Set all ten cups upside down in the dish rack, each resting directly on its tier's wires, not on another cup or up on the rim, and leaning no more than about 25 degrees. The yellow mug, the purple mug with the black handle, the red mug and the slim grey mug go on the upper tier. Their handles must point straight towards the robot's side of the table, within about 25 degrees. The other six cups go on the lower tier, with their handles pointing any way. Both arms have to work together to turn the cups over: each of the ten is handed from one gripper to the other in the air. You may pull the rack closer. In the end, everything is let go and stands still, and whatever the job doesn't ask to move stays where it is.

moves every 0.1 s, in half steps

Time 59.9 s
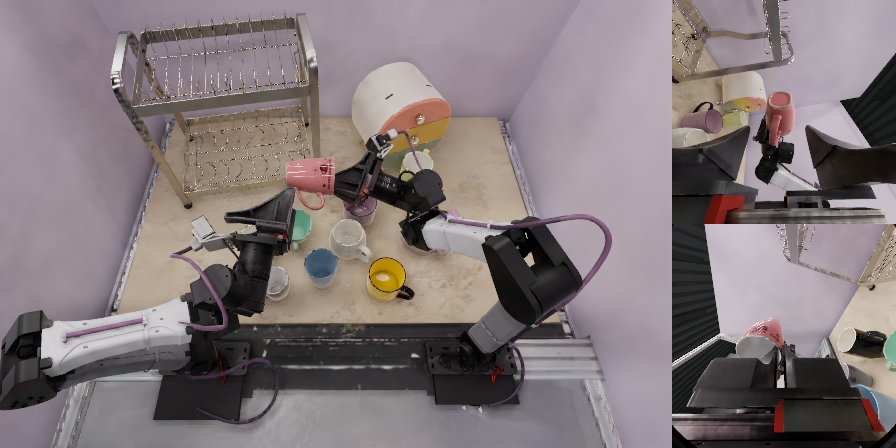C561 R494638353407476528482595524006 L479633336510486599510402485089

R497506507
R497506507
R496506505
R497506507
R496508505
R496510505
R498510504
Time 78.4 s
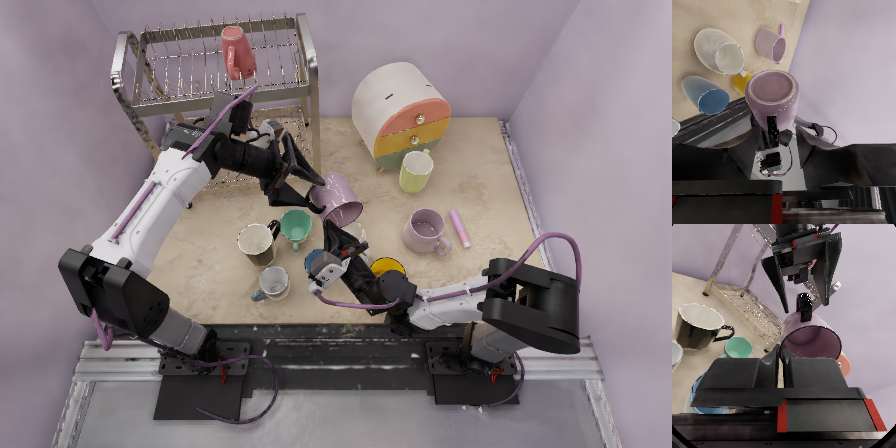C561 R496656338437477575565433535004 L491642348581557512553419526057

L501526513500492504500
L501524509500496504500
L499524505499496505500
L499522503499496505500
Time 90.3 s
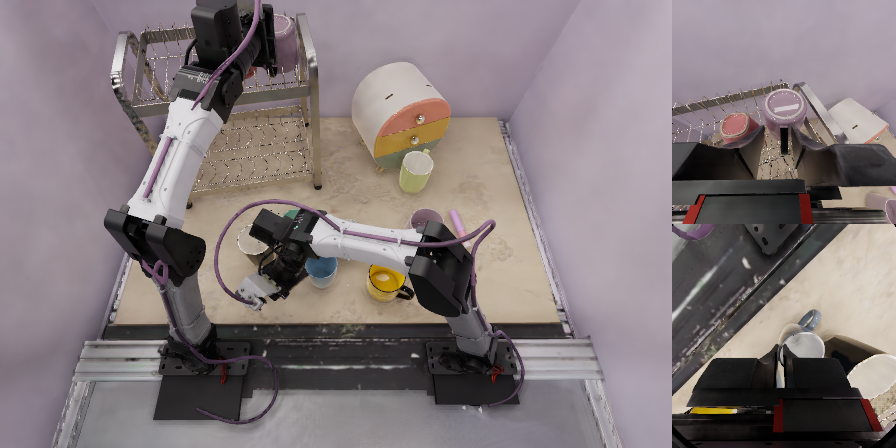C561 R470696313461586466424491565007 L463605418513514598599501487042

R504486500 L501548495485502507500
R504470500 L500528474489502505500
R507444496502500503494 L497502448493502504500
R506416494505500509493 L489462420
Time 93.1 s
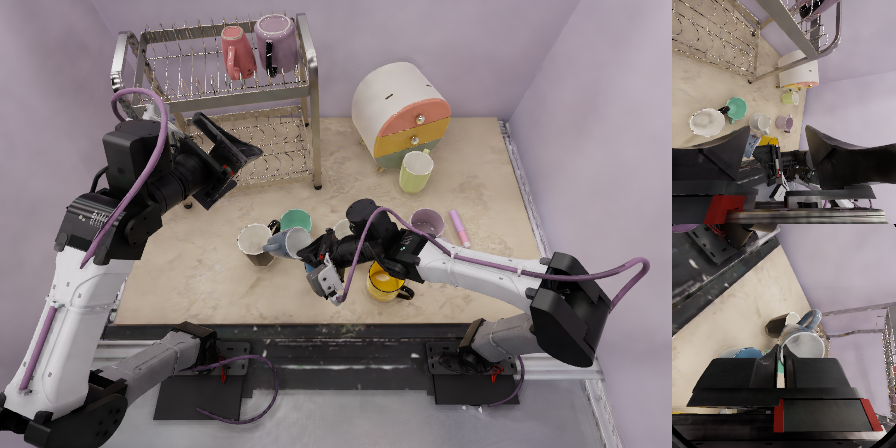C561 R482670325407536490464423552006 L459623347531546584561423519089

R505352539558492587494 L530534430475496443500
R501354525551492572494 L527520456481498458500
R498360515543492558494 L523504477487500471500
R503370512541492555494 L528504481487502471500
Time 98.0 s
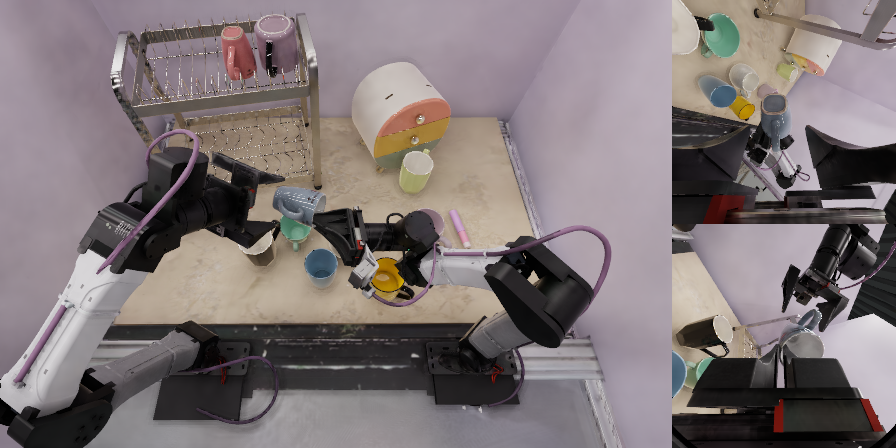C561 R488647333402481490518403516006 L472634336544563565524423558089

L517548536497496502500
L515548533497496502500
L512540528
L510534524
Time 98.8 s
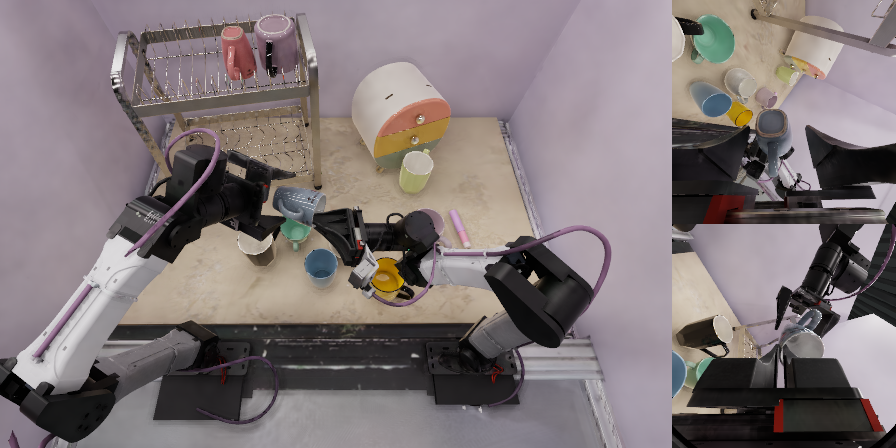C561 R488647333402481490518403516006 L476639343543562565524422558089

L504534514495496503500
L502532511495496503500
L500530507495496503500
L499530505495496503500
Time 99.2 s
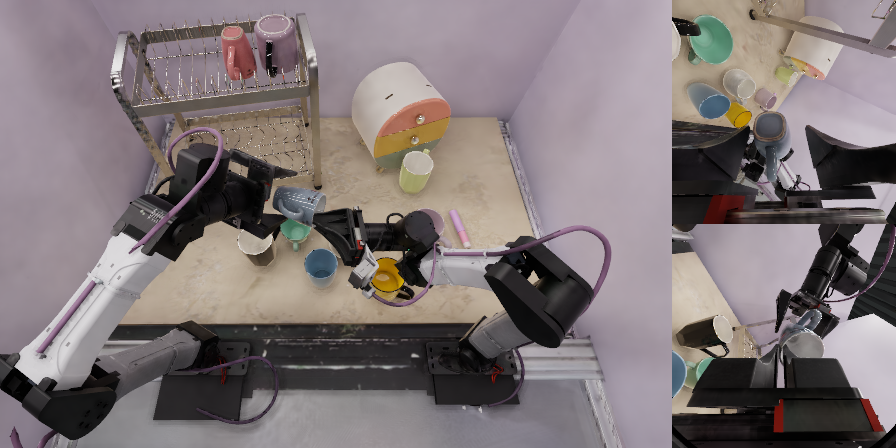C561 R488647333402481490518403516006 L477640344543562565524422558089

L498532504495498503500
L498532504495498503500
L499526503495498503460
L499512503498498504460
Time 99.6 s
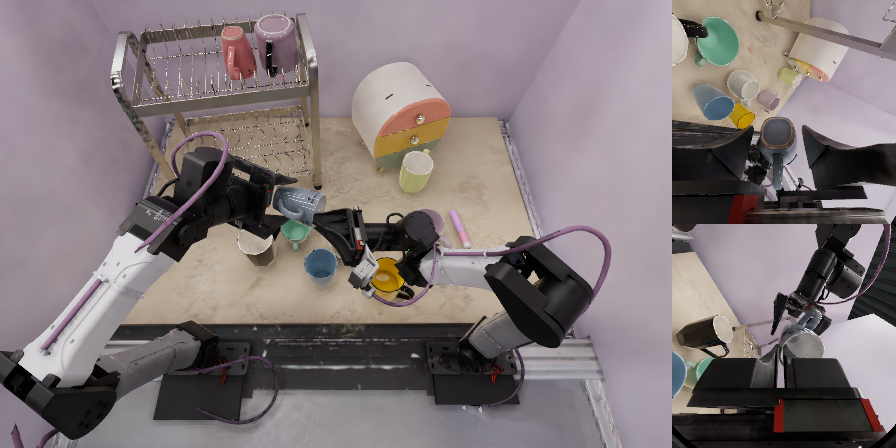C561 R488647333402481490518403516006 L477643344543564564524424560077

L499502503501498502460
L498502501500498500460
L500502500500500500460
L500502500500500500460
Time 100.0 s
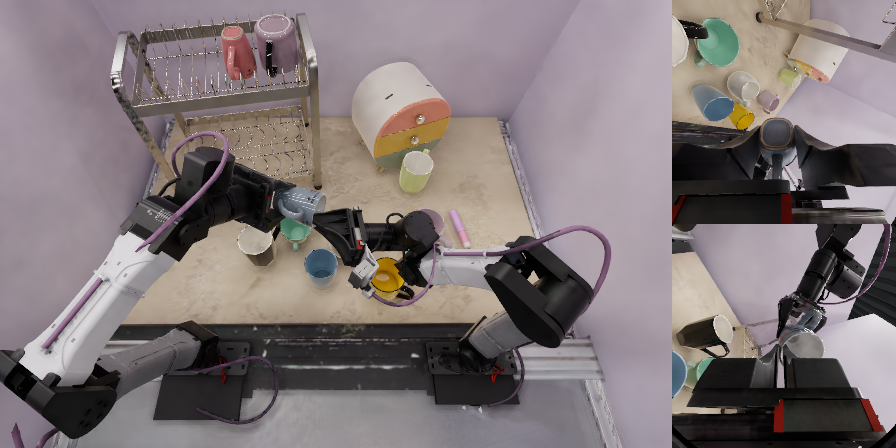C561 R488647333402481490517403516006 L477644344542564564524424560052

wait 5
R500498500500500500528
R500498500500500500528
R500500500500500500524
R498506501 L502488499
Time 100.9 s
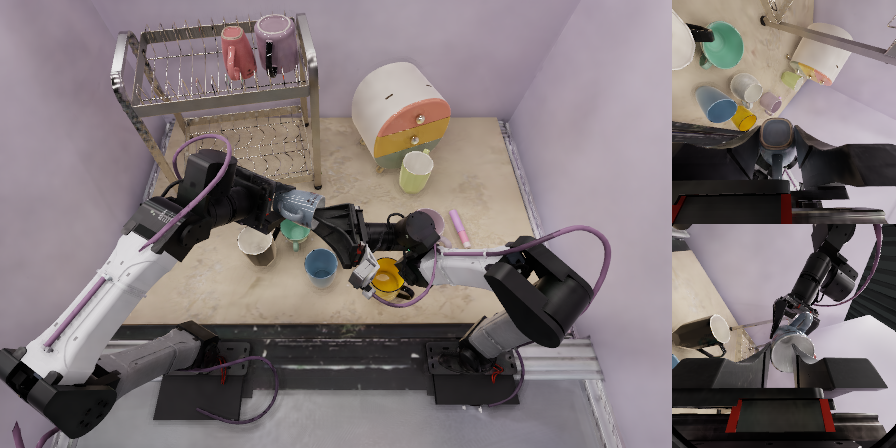C561 R489646332403480490519403514033 L476646344540566564524425562052

R498508501 L503484498
R498508501 L503484498
R498508501 L502484499
R516510495 L497484502
R532510487 L491484505
R559510473 L476482510
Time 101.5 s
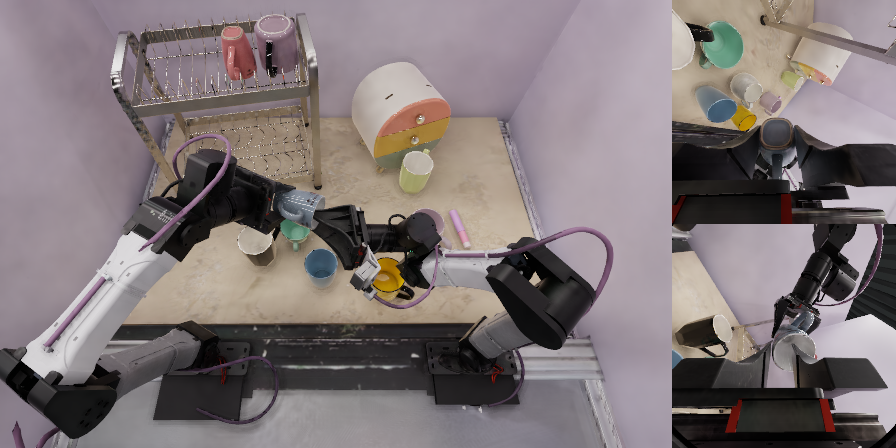C561 R490647332402480491518403515033 L476646345541566564524425562052

R580508465 L461482517
R579514468491498494500 L450470521511502507490
R568520470485498491500 L449458520518504515490
R550536481473502483500 L450440519528508523490
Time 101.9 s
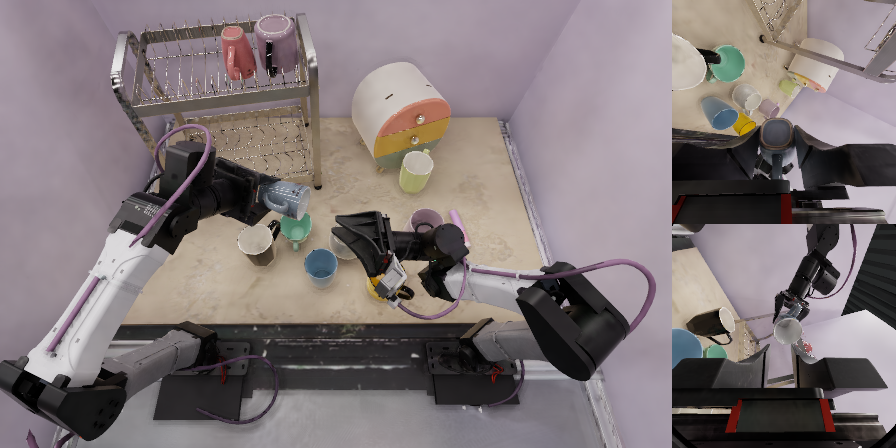C561 R502646329402481495518403514033 L468643349536564568525423559052

R539556490462504476500 L445432522534506529490
R530572503455508472500 L442426524537504534490
R525584510447512467500 L442422524537502538490
R516582511453510470500 L453438519530500531490
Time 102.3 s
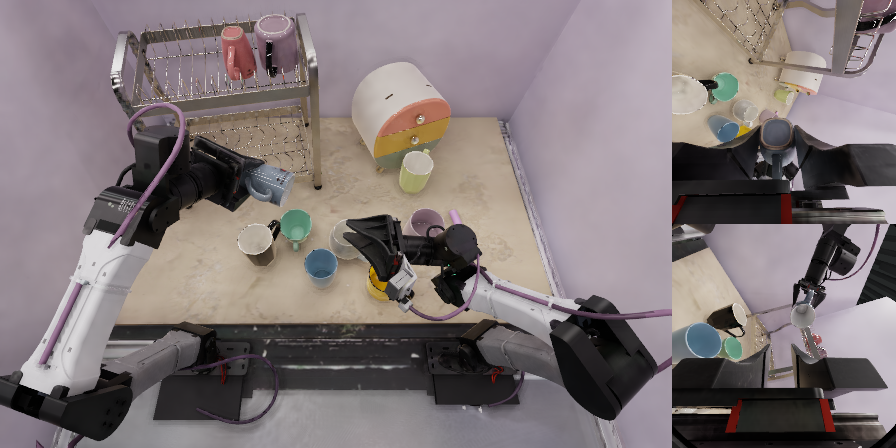C561 R507650328401489501511404526033 L460632352530556577536418545052

R516582514453512470500 L452438522530498533490
R517578520453514470500 L448438527528496534490
R517566520460516473500 L451438527526496531490
R516550518464516472500 L449426531530494531490
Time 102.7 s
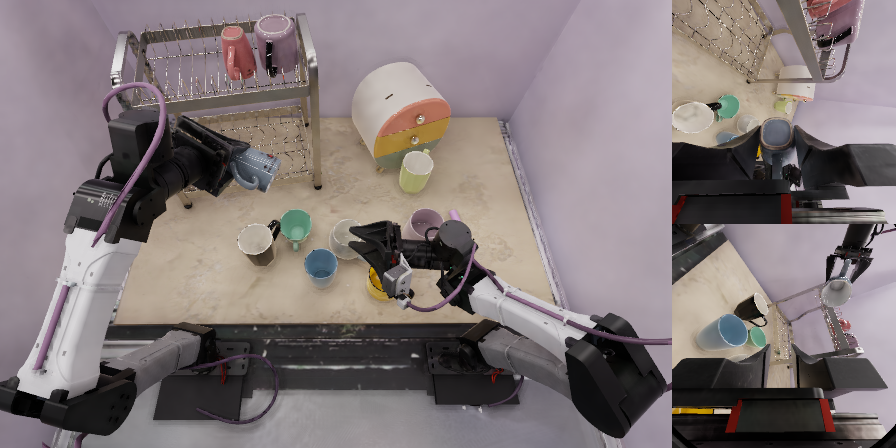C561 R509660330400503508501410544033 L455623355522549584546419535052

R515540517467516473500 L449426531530492533490
R514532515471514476500 L453428531529492532490
R514534512470514474500 L449420536531492532490
R517536508469512472500 L447418540531490532490
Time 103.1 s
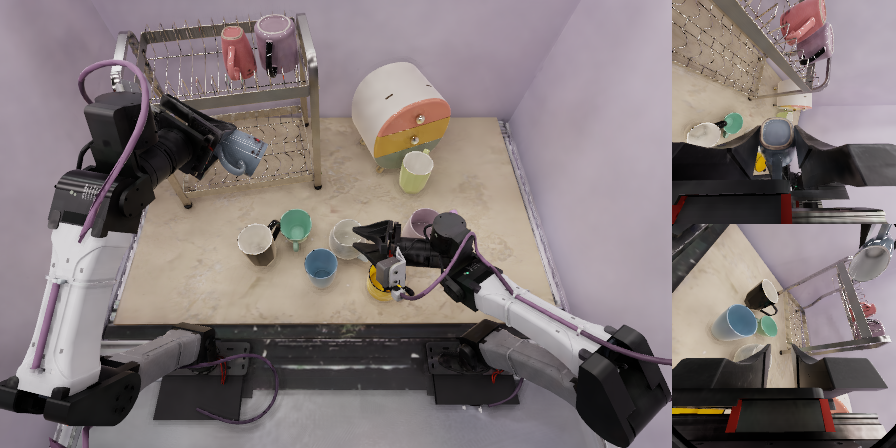C561 R511663332402515514496416555033 L450615358516543589555421528052

R516532507470512474500 L448416541531490532490
R516528504471512476500 L449410547534490533490
R519528500471512476500 L447406551534490533490
R518524498473510474500 L445404552534490533490
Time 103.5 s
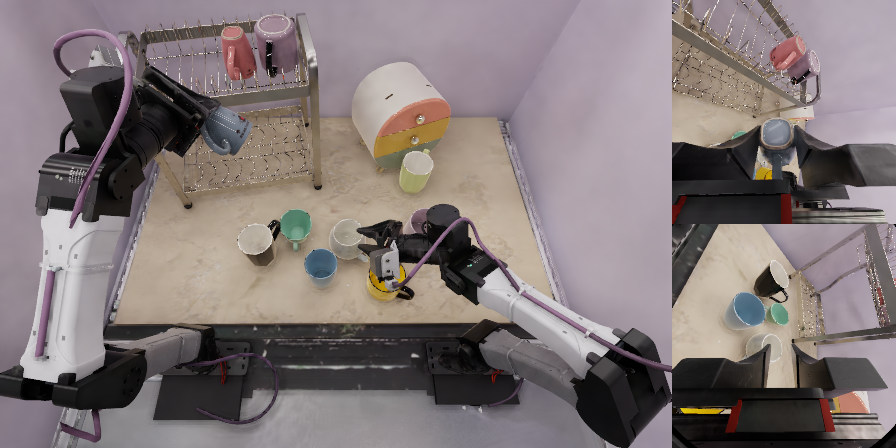C561 R514668334406529519490426566033 L444606364508535594565427522052

R518522498473510474500 L445402555534490533490
R517522497472510473500 L446402557535490535490
R517528494470510474500 L445404559535490535490
R518530491469508472500 L443406563535490535490
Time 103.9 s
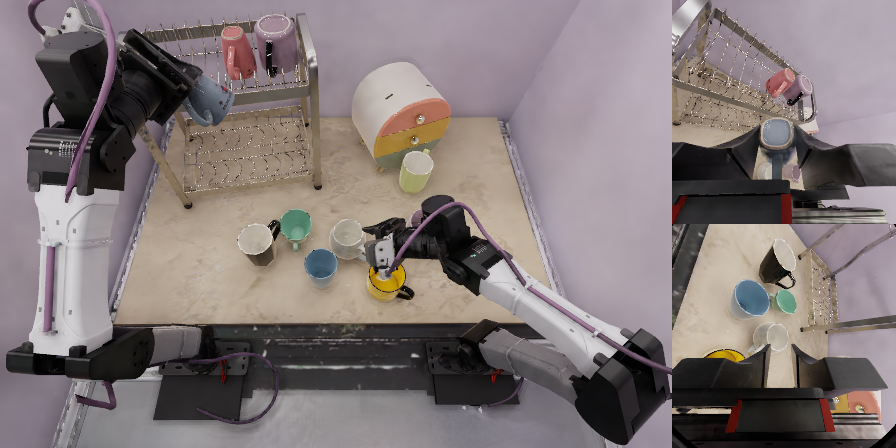C561 R517670335413544523487436576033 L436595374500523597575436515052

R517530490467508473500 L442408566534488536490
R517526490467508473500 L443408568535488537490
R512520488474504481500 L458424547528492530490
R513520487474506481500 L455430549528492530490
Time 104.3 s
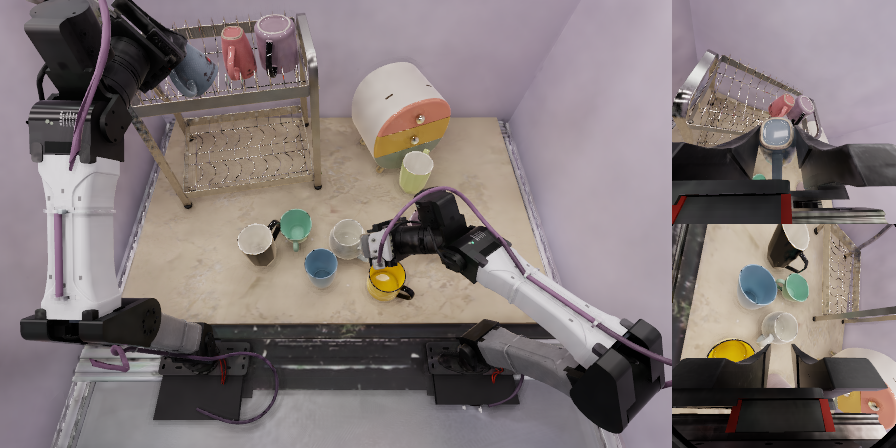C561 R520672336420556522484445582033 L431588383495514599582445512052

R515520486471508480500 L451432554526490531490
R514516489470508478500 L446428566528490534490
R516518488468510475500 L445440576525490537490
R518522484466510474500 L445454578521490539490
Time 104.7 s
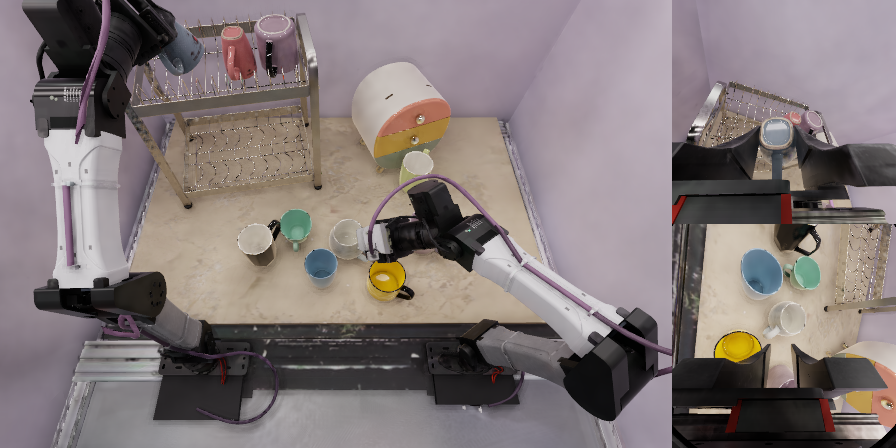C561 R523675336429568519483457589033 L424583394490506599589457512052

R518522484467510476500 L448462569518490538490
R522524482466512474500 L452474567516492537490
R522524482466514474500 L452482564513492537490
R520520483467512476500 L455482558512492535490
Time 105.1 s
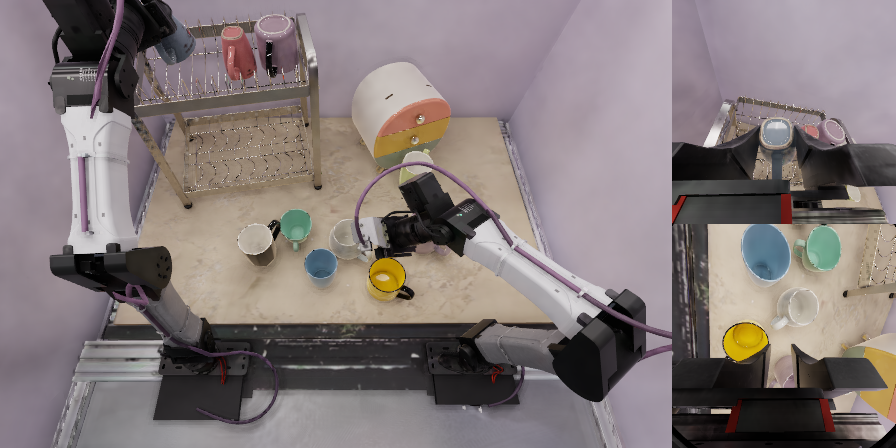C561 R526678336440579514484471594033 L418587406486505599595471514052

R522522482467512476500 L456496555506492534490
R522522482467512476500 L459508548502492534490
R522522482468512475500 L459512541498492532490
R516516483475510482500 L465496526503492524490
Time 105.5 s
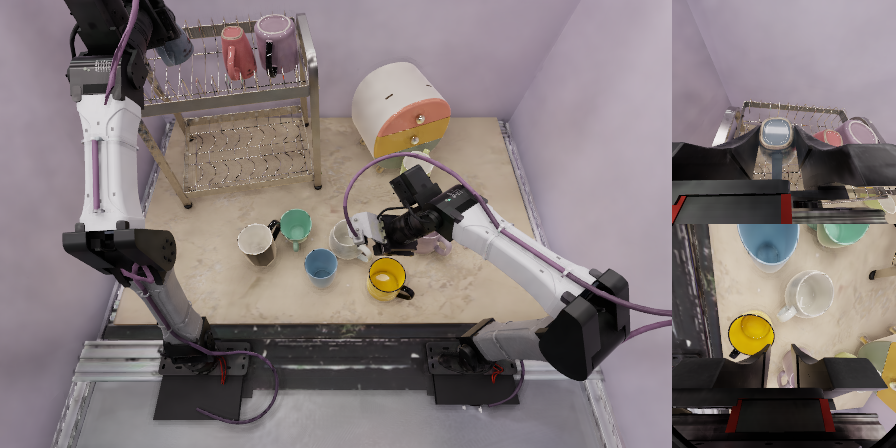C561 R530681335451587507486484598033 L415594415485509599597484516052

R514514484477510486500 L467494518504492521490
R509512485479508489500 L467496508502492518490
R507512489479508489500 L468498505500492519490
R505512490482506490500 L469506507498494515490
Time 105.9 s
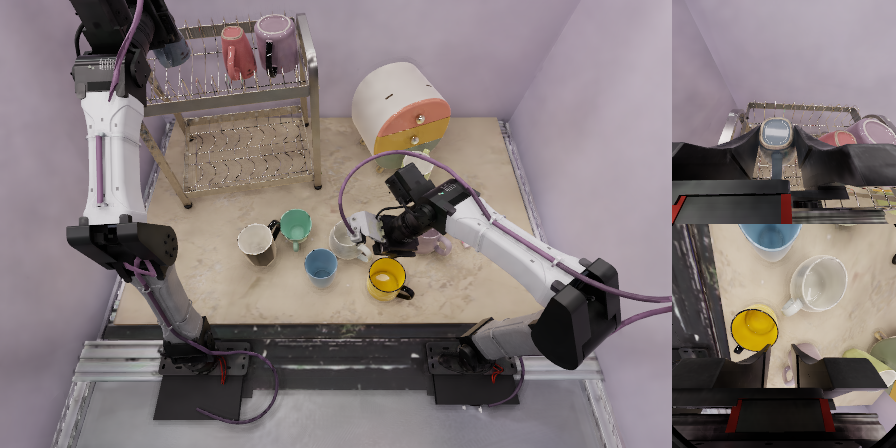C561 R532683335458591503488491599033 L413596417484510598598491517052

R504508488483506492500 L470510509497494514490
R503506489485506495500 L472510508498494513490
R501504490486506497500 L475508506497494511490
R499504491486504497500 L477508505497494511490
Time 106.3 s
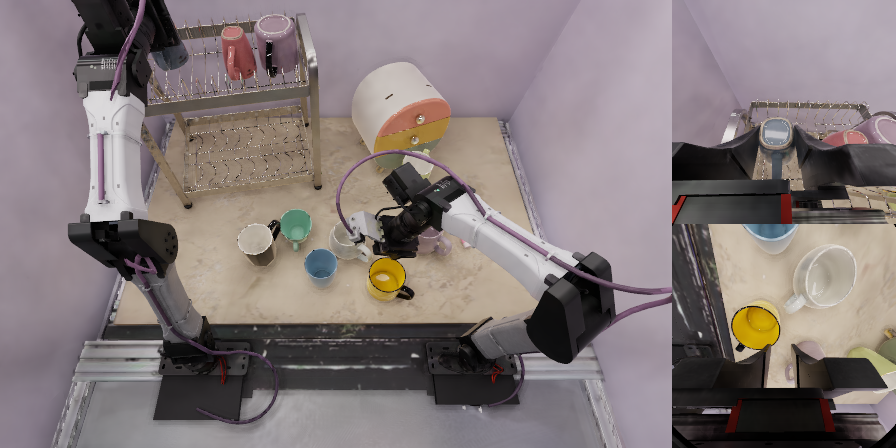C561 R533684334462592501490495599033 L411598418483512598598495518052

R499504491486504497500 L476512507496494509490
R498504492486504497500 L476514507496494509490
R496504490487504498500 L478510506498494508490
R496502490490504499500 L478502502500494507490
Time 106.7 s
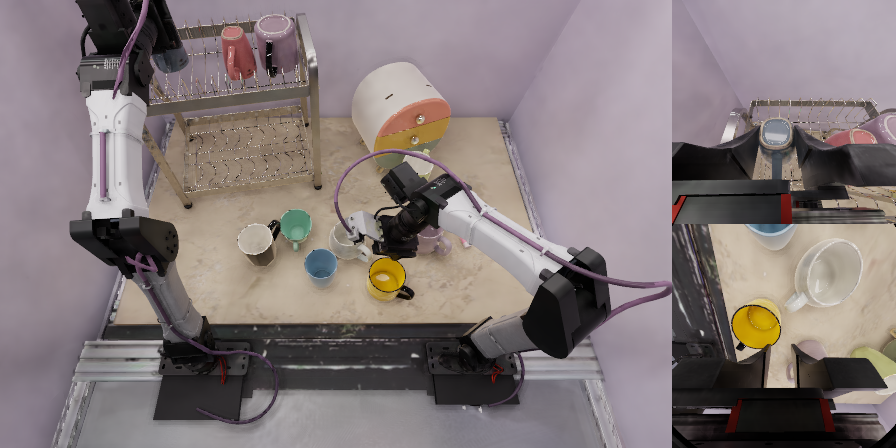C561 R533685334464593499490498599033 L411600419483514598598498518052

R496500490491504501500 L479498501500494507490
R495498491491502501500 L479498501500494504490
R495498491491502501500 L479498501500494504490
R493498493492502502500 L481494500503494505490
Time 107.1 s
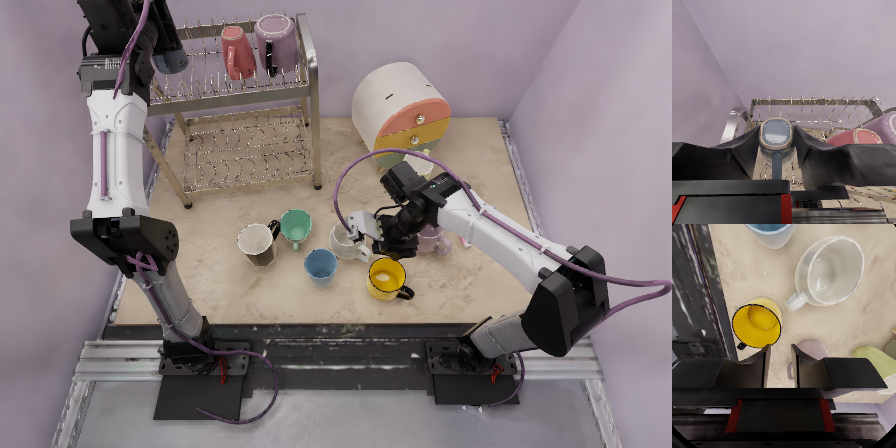C561 R534684334465594498491499600033 L410602419482515597598499519052

R495500491492502502500 L483488499503494505490
R495500491495500503500 L489488497504496502490
R494500494 L495488499
R495500499 L498488501
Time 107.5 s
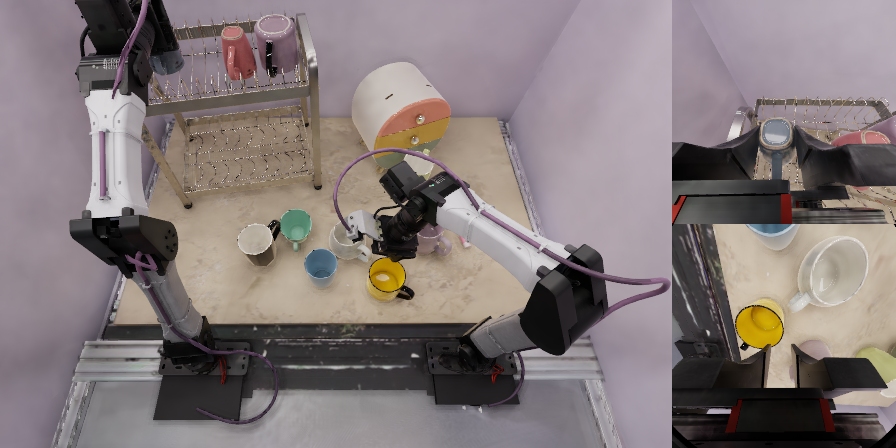C561 R533684333464593496492501600033 L408602419479515597598500521052

L500488500
L502488499
L503490501
L503492501
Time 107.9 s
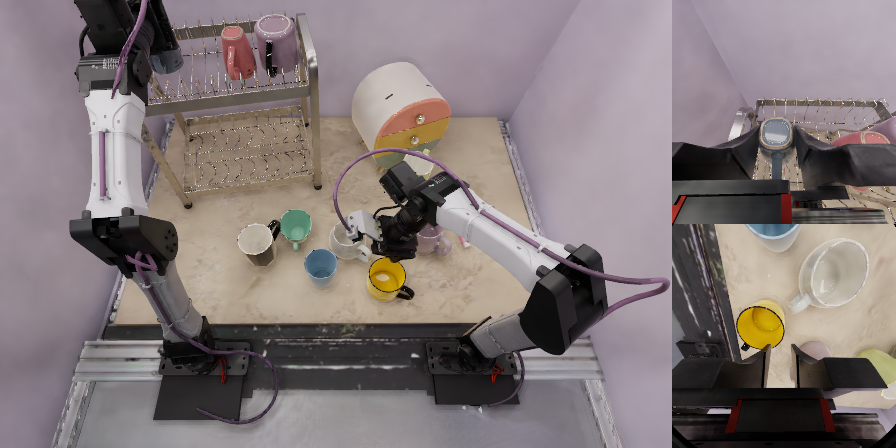C561 R533685333464593495492502600033 L408601419479514597598500521052

L503492501
L503494501
hold
hold
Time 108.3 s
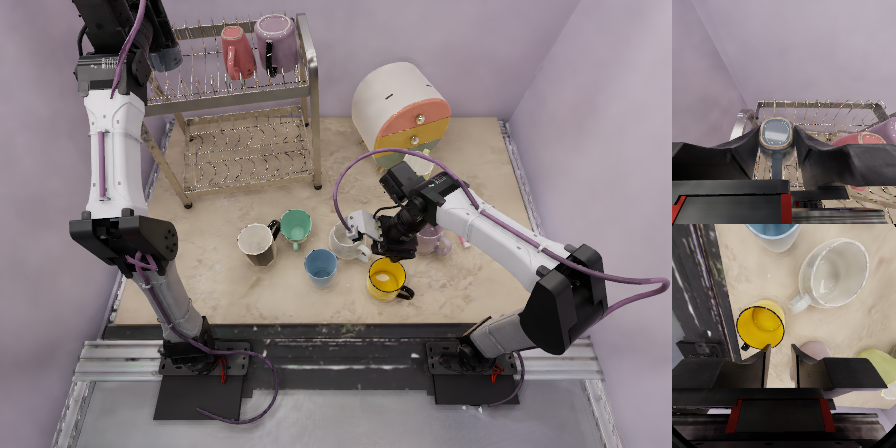C561 R533685333464593495492502600033 L408600419479513597598500521052

L501504502
L501504502
hold
L501504502
L501504502
L501504502
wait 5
R493524500500494500500 L500514500497500502490
R484550500500488500500 L497528499
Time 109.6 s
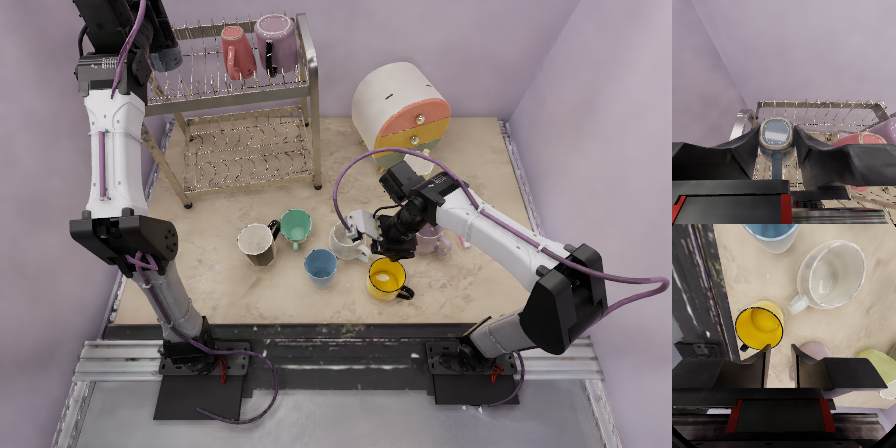C561 R533685334463593496492501600033 L408600419479513597598500521052

R483570499500488500500 L496538500494500501490
R485584491496490498500 L494542494491500501490
R490568487497494499500 L495514484497500502490
R491546494 L493496481502500503490
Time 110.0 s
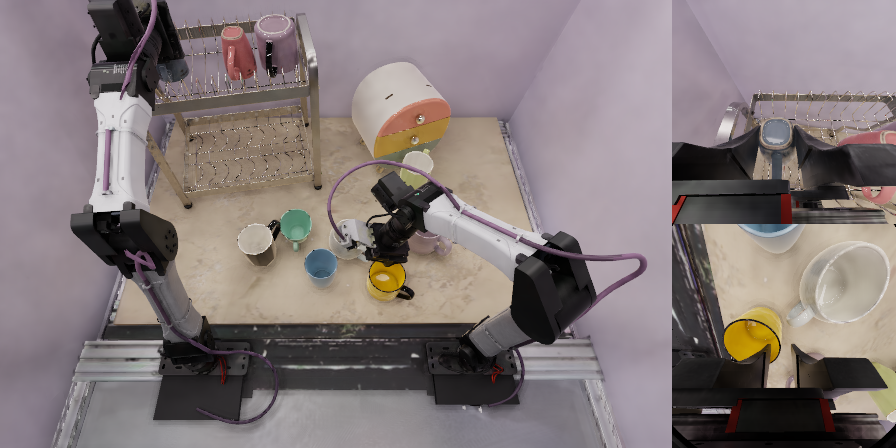C561 R530695334464593494488501599033 L408609422479517596598501521052

R496526493 L494500478
R499518491 L493504476498500504490
R503518486 L493504476495500503490
R506518482495498496500 L494504478493500504490
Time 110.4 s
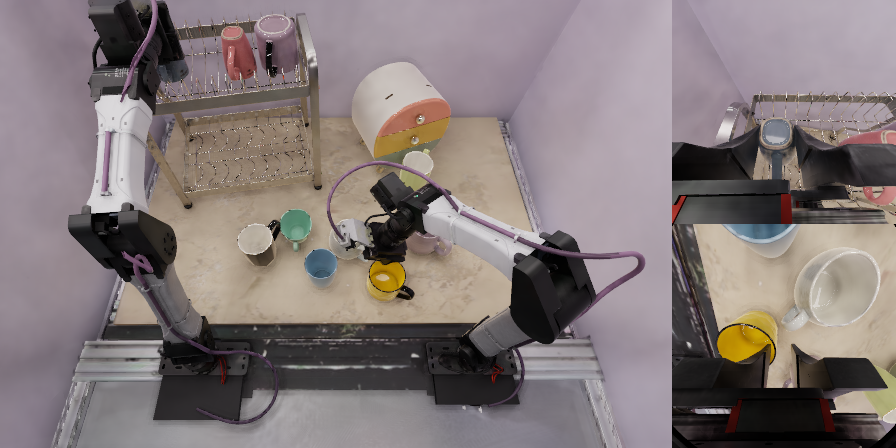C561 R529695336462593496487499599033 L407609422479516596598501521052

R506518480493498497500 L494504478493500504490
R506514482493498497500 L495504477495500503490
R505508490496500498466 L496504479494500501518
R501504495497500499466 L496504479494500501518
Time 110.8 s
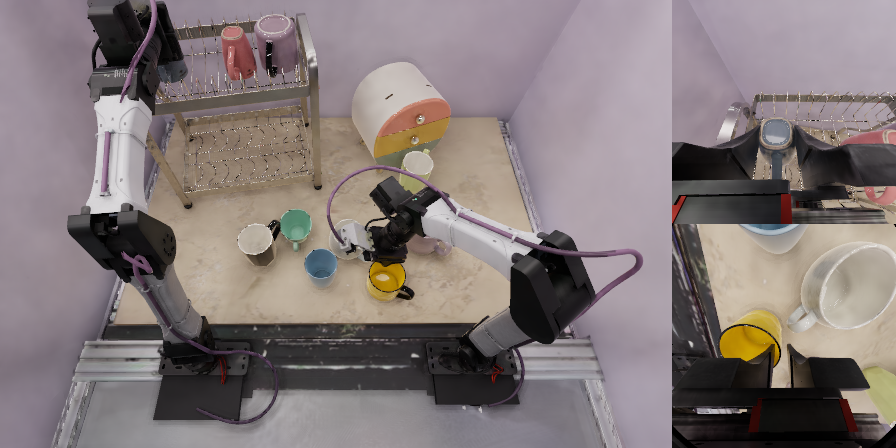C561 R530697334464593494487501599013 L407608421479515596598501521060

R501502495497500499479 L496504479494500501517
R501502495497500499495 L500510484492500502500
R501502495497500499495 L502518492491500501500
R502502496497500499495 L503526501490502499500
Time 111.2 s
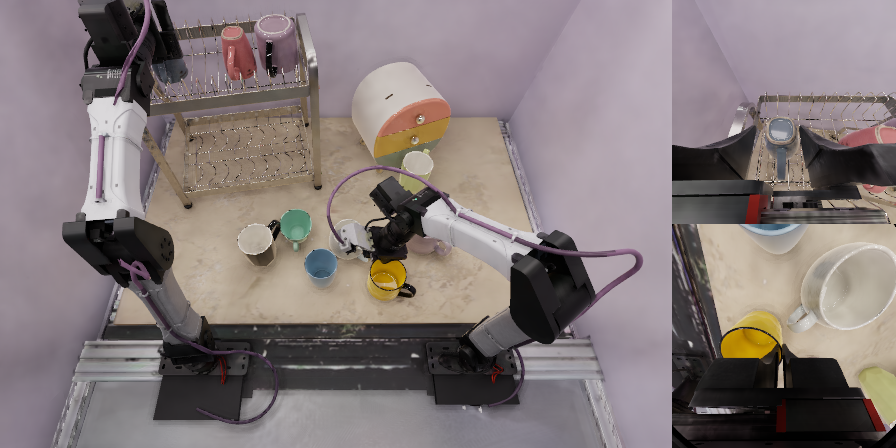C561 R530697334463593494486501599005 L406606418478515596598503522069

R502502496 L501528506492500498500
R502486496 L505510490495500499500
R501470495 L507492477
R506440475502504508495 L514458447
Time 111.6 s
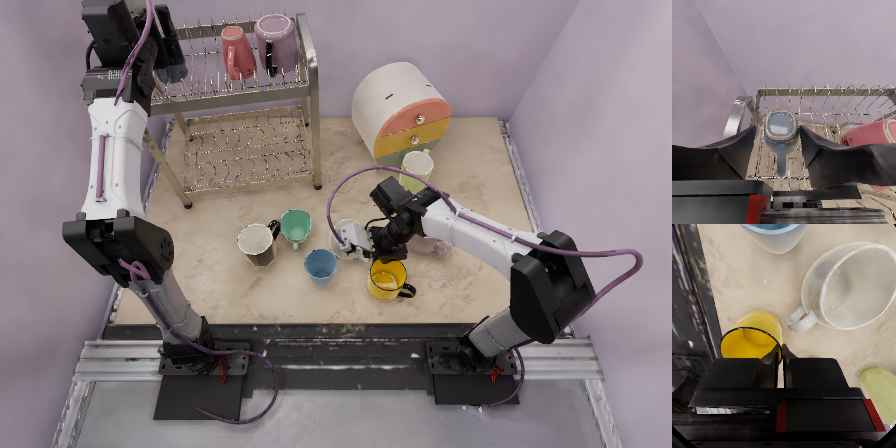C561 R530697333464593493486502599005 L407609417478520596598503521069

R512412455506510517495 L522416416
R503392456511516529495 L534402402509500492488
R497388460510520539495 L539396399514500484488
R491414470504518533495 L542420418514502480491
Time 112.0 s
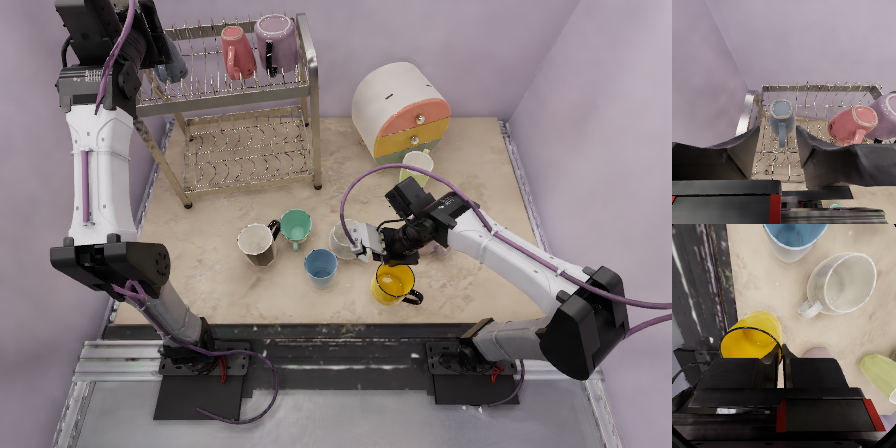C561 R532685327455589499491496600005 L410598404480519596598501521057

R485432483496520535495 L548450429512500469500
R480434494492522537495 L554474439511500460500
R479434501495522538495 L553490449509502462500
R471426511497524542495 L558494446512502458500
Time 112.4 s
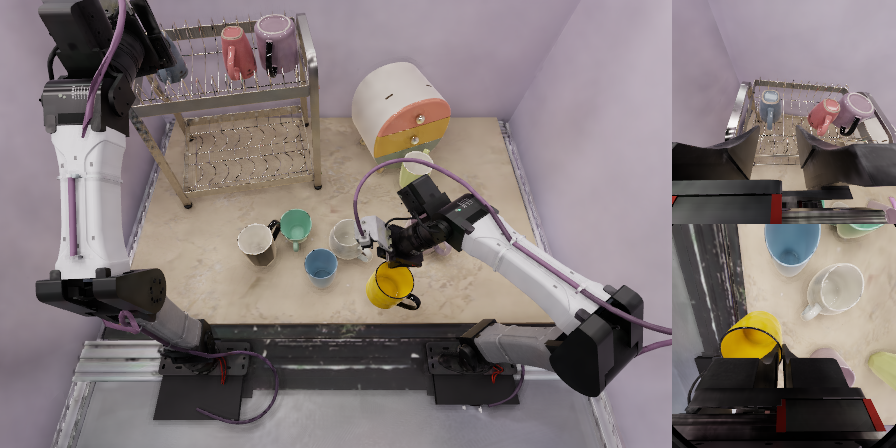C561 R531679324445583499499501600005 L417594393484518597597487519057

R465420519498522546495 L560492445515500456500
R462422526499522545495 L558492453516500457500
R456418536499522548495 L559488455520498455500
R451412542501520551495 L556486454523498453500
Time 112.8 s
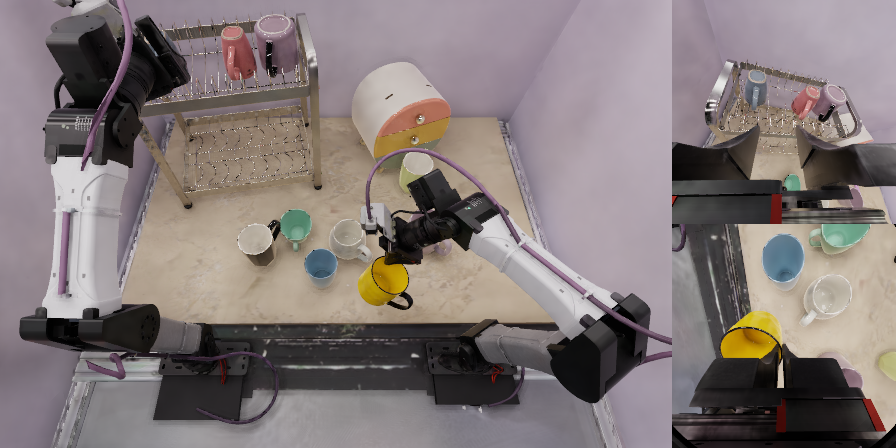C561 R528675326434575500509508599005 L426597383489518598594470516057

R450410545502518550495 L553494460520496455500
R446406554502518553495 L555496459521498454500
R444404558502518553495 L555494459523496453500
R445406559501516551495 L550502463521496454500
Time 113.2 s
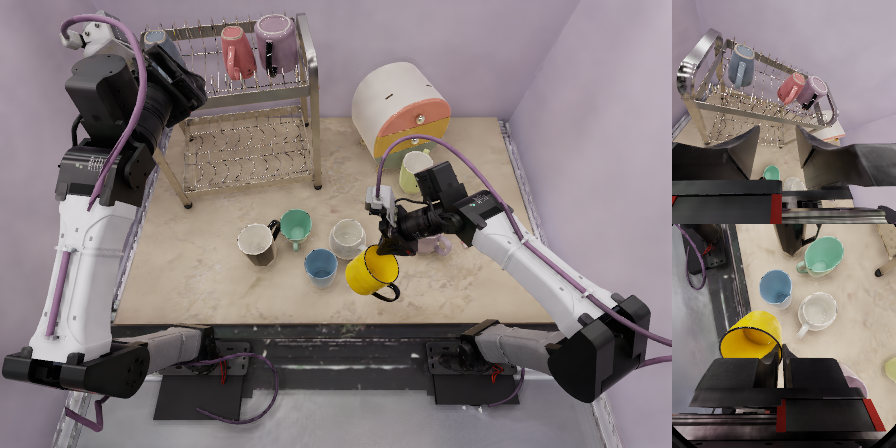C561 R523670330423564504517515597005 L436602374494516599587453513057

R442408566499516552495 L552504462523498453500
R441406571497514553495 L549504461524496450500
R443406572499512552495 L546506465521496454500
R445402576499512552495 L548506464522498451500
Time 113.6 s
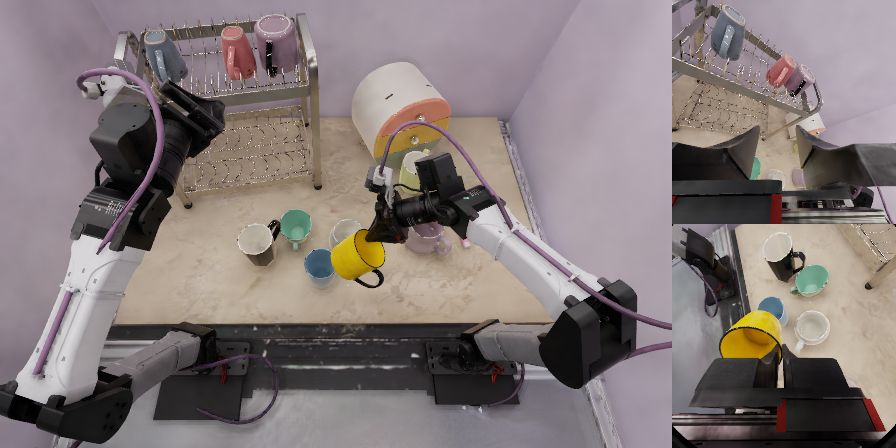C561 R517667337415552506523526594005 L444607365499511599578437508057

R445398578500510554495 L546508465521496450500
R449396573502508550495 L541512471519496454500
R448394576501508551495 L542514469519498451500
R449390578501508551495 L540514469518496449500
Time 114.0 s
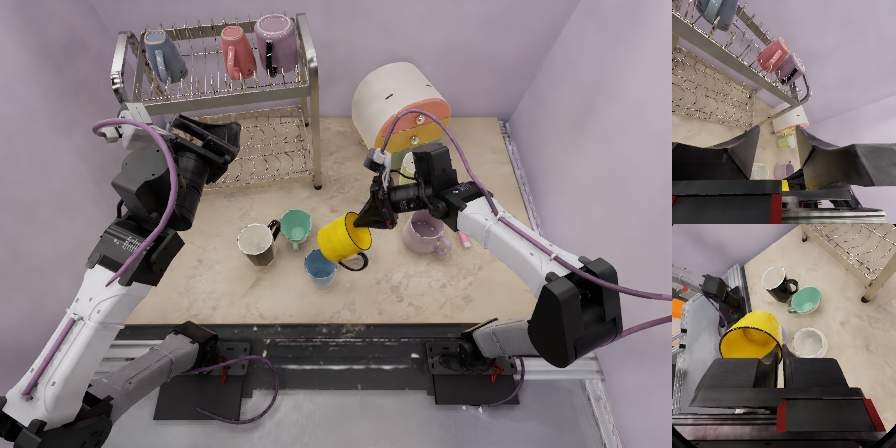C561 R511664345408539508524539589005 L452614357503505600565424502057

R453390573504506549495 L537516473516498450500
R455386576505506551495 L538516470515498448500
R455380579503506552495 L538516470516498446500
R462382572506504548495 L535516476513498452500
